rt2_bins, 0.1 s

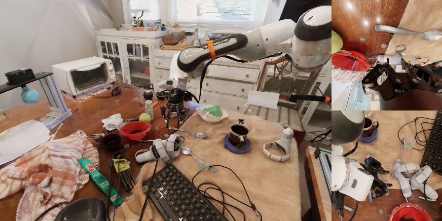R 661 21 70, -22 59 -77, -97 -22 10, 42. Camera 381 537 512, 45 -73 -52, -85 -52 -1

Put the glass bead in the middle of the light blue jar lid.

0 133 129 128 113 127 125 141
